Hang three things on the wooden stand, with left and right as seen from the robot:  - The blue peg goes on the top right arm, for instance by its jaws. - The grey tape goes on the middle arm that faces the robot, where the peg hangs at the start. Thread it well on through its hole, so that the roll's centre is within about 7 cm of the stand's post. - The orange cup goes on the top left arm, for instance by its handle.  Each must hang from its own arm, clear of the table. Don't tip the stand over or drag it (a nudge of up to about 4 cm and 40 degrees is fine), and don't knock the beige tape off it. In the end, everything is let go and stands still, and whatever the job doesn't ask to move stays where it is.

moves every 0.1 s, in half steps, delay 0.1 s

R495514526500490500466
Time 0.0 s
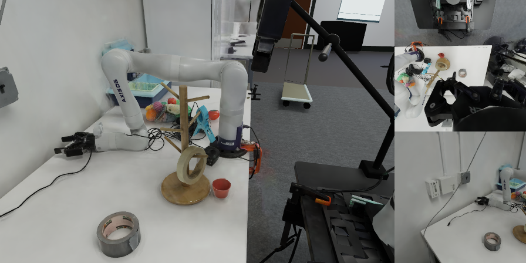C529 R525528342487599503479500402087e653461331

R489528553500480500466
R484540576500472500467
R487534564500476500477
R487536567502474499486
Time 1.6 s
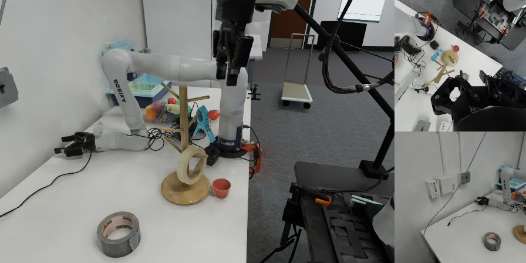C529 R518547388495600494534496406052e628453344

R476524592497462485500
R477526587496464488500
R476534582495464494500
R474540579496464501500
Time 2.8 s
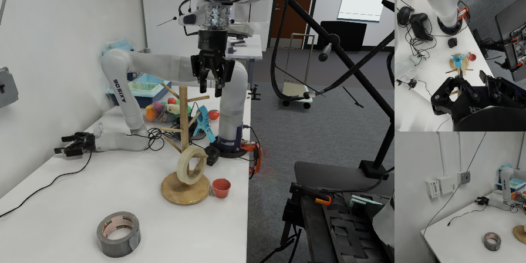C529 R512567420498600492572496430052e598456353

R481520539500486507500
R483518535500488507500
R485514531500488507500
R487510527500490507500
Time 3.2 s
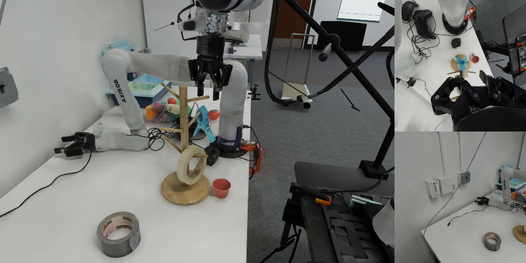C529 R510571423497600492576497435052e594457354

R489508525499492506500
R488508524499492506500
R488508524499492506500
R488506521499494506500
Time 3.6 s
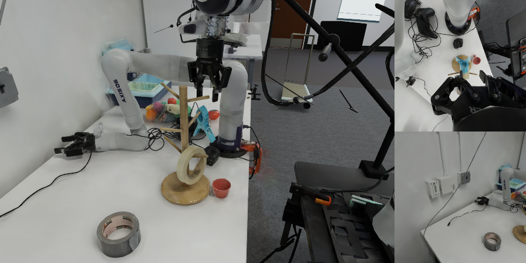C529 R510573426496600492578498437052e592458355

R490502517499496506500
R491498514499496506500
R491496512499496506500
R492496509
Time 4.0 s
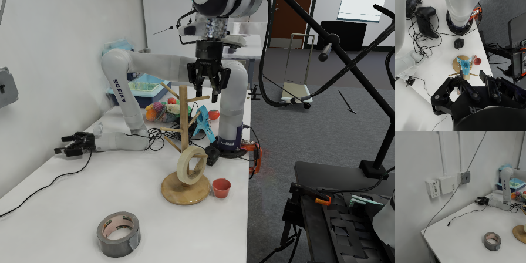C529 R510573427496600492578498438052e591458356

R492496509
R494498509
R498498507
hold
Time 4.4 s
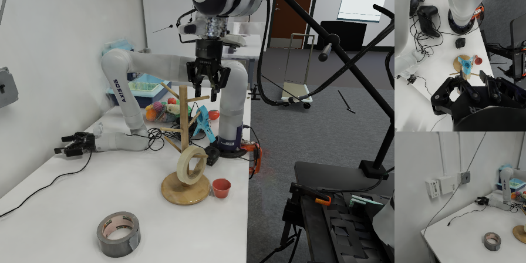C529 R509573428494599491579500439052e591458356

hold
hold
hold
R496522498
R494540495
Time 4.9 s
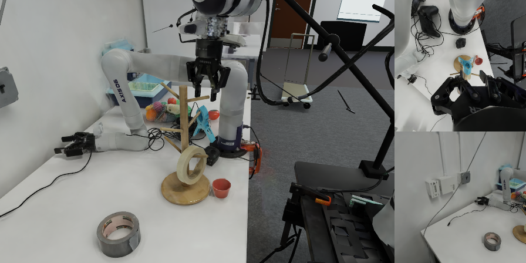C529 R508573428493599491579500439052e590459356

R494552495
R495544494
R497540490502502499500
R497532490
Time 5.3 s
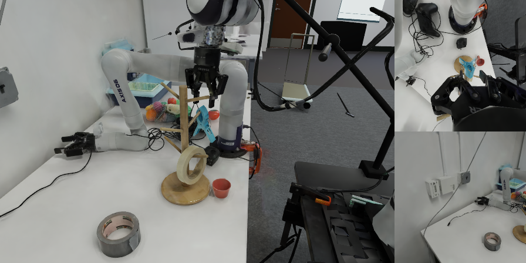C529 R507580428494600492579500439052e586461357

R499528488
R501526487
R501524487
R501522487
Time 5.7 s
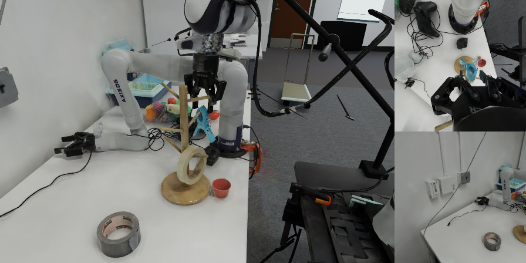C529 R507583428494600492578500438052e584462357

R501522487
R501522487
R503516488
R505510489
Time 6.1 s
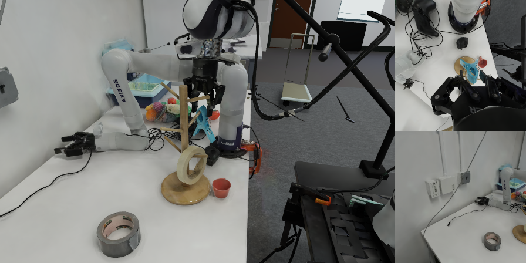C529 R506586428494600493578500438052e582462358

R505504489
R505502489
R505502489
R505502489
R505500489
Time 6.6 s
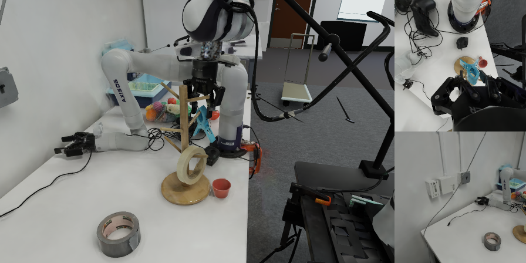C529 R506587428494600493578500438052e582463358

R504498492
R504496495
R504494495
R502494496
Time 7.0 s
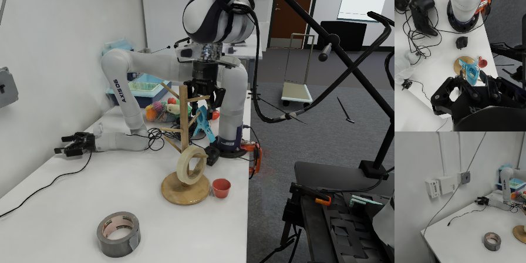C529 R506588427494600492578500438052e582462358

R502494496
R500496497
hold
hold
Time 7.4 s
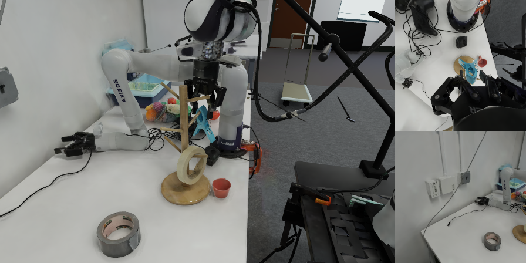C529 R507586426493599492578500438052e583462358

hold
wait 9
R500502503499500498460
R500502503499500498460
R500502503499500498460
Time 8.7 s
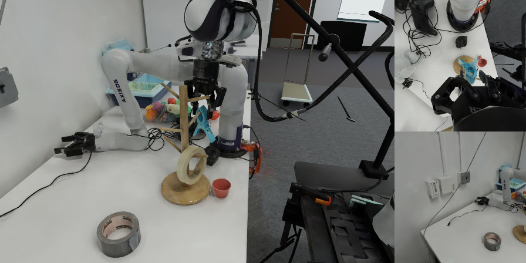C529 R507587426493599492578500438037e583462357

R500502503499500498460
R500502503499500498467
R500502503499500498468
R500502503499500498468
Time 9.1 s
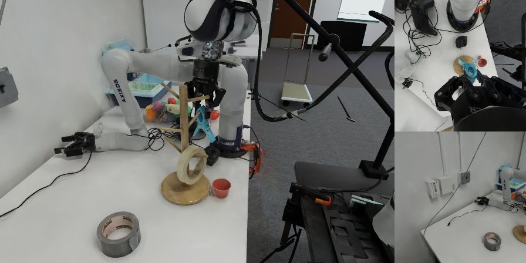C529 R507587426494599492578500438033e583462358

hold
hold
hold
hold
R502492503
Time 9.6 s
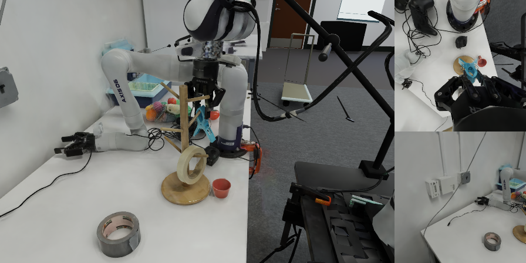C529 R507587427494599491578499438033e583462358

R506482505
R518474521
R528466534
R545458551504506502490
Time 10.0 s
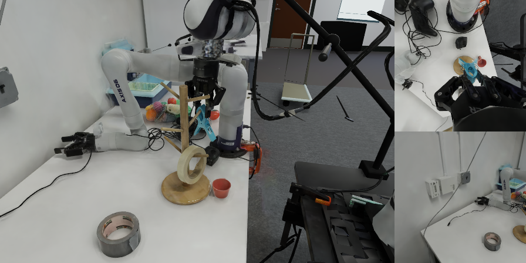C529 R508585429494599491578499438033e583462358

R557454560507510502490
R562452561508514504490
R545446551508526507490
R528442541508538511490
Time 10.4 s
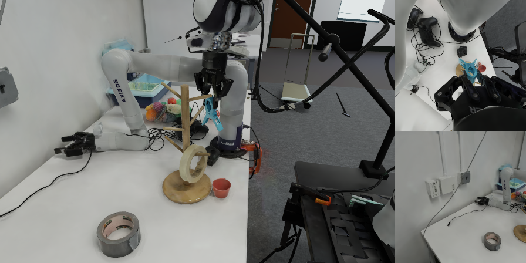C529 R515581440493600495574501432033e586461360

R492440523505548514490
R464440509502554513490
R443442500501556514490
R430442497499558516490
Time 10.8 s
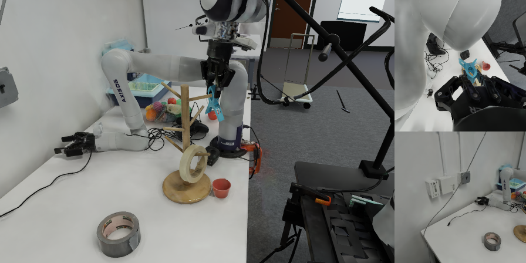C529 R514574445488599498556505417033e588460360

R424444494499560516490
R422446495499560516490
R423446497499560516490
R423448500499560516490
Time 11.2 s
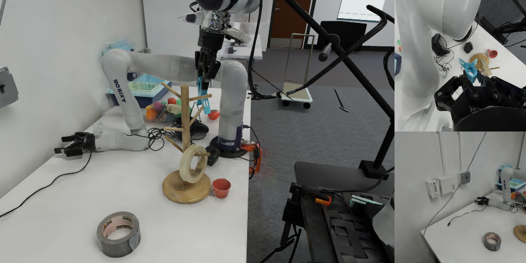C529 R504567445482598501531507405033e588460359

R422452502499560516490
R421454504499562516490
R423458500499562516490
R424462494499562516490
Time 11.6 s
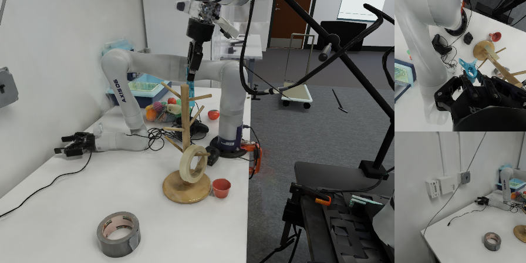C529 R494560445478597506502507400033e586461358

R429470485499560516490
R432476478499560516490
R439486468501560514490
R444492461501560512490
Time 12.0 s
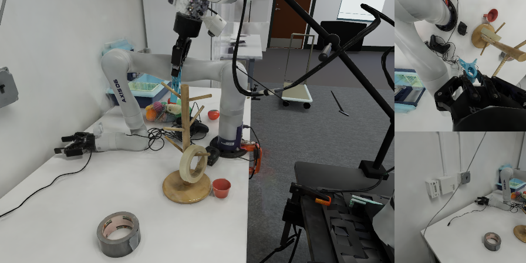C529 R484557442473596511474504404033e584461356

R451496457503558510490
R458500456504552509490
R469500461504544509490
R484500472503530508490
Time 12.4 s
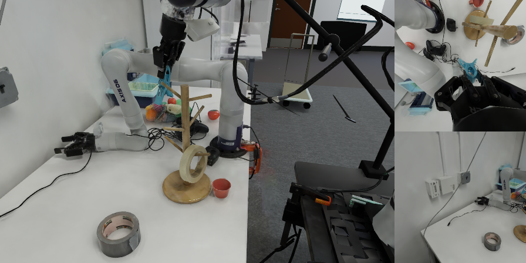C529 R476558436474595518451503413033e581462353

R491498477503526508490
R494498482503524508490
R493496480503522508490
R492498479503520508490
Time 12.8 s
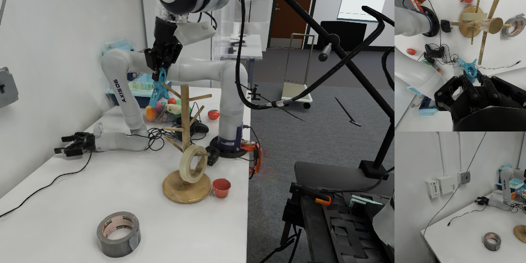C529 R474558434475594521442502419033e580462352

R491498477502520506490
R492498479502520506490
R492498479502520506490
R495496484503514508490
